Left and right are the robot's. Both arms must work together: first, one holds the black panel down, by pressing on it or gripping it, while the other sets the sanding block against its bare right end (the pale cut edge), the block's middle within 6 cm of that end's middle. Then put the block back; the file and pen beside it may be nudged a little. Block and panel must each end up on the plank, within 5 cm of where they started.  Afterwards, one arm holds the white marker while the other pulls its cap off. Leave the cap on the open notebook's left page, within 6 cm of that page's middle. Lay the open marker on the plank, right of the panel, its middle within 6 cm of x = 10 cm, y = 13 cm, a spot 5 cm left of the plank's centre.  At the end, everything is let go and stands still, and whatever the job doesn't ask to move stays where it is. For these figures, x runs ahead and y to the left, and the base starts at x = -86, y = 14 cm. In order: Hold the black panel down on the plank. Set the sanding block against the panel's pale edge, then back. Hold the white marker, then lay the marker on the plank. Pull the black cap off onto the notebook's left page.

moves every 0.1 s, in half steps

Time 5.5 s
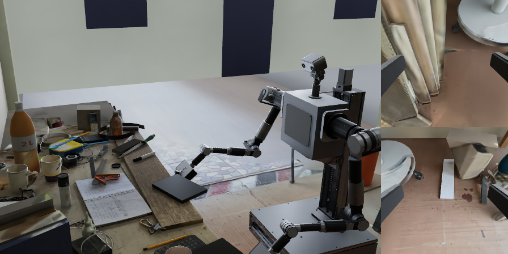C520 R471791795428564474466500594082e606758849 L561807606431568475467501594082e698760650 E500524

R500486500e500486500 L500486500e500486500 B500500498
R499474504e500472500 L505472493e503472499
R499466502e500464500 L505464493e503464499
R499466502e500464500 L501464496e502464501
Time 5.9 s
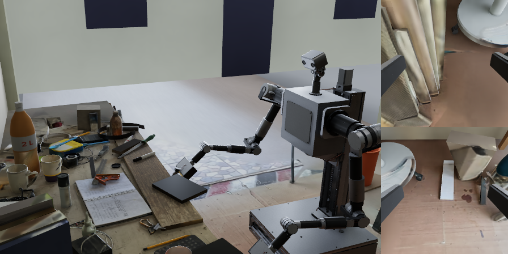C520 R471787795428564474466500594082e606753849 L561803606431568475467501594082e698756650 E500524

R499466502e500464500 L501464496e502464501
R501466503e500464500 L503464497e503464499
R499464502e499464502 L503464497e503464499
R499466502e499464502 L503466497e502464501
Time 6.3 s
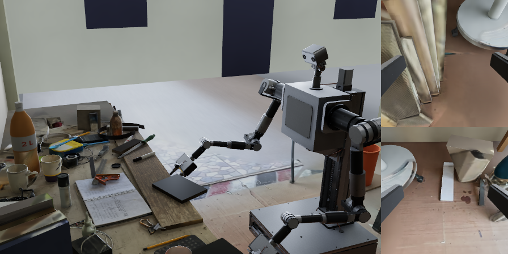C520 R471779795428564474466500594082e606745849 L561795606431568475467501594082e698748650 E500524

R499466502e500464500 L502464494e500464500
R499466502e500464500 L502464494e500464500
R499464502e500464500 L501464496e502464501
R501466503e500464500 L503464497e503464499
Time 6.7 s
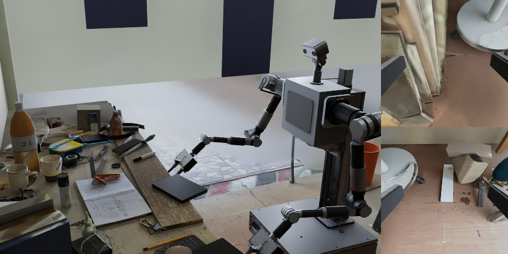C520 R471772795428564474466500594082e606738849 L561788606431568475467501594082e698741650 E500524

R499466502e500464500 L503464497e503464499
R499466502e500464500 L503466497e502464501
R499466502e500464500 L502466494e502464501
R499466502e499464502 L502464494e500464500
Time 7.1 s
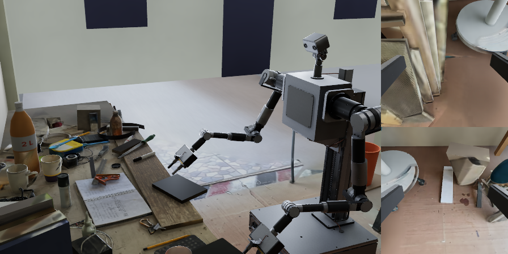C520 R471766795428564474466500594082e606732849 L561782606431568475467501594082e698735650 E500524

R499464502e499464502 L503464497e503464499
R499464504e500464500 L503464497e503464499
R499466502e500464500 L501464496e502464501
R501466503e500464500 L501464496e502464501
